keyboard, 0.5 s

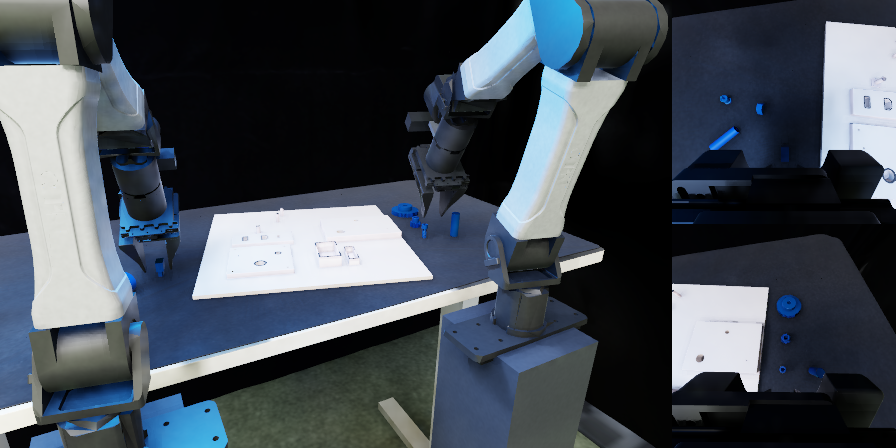R 184 275 807, -12 82 56, 98 1 20, 33. L -292 312 657, -13 87 48, 96 0 27, 37. Camera 344, 0 35 94, 100 1 0

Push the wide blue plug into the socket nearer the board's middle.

R> x1 L> a2 f10 w6 x1
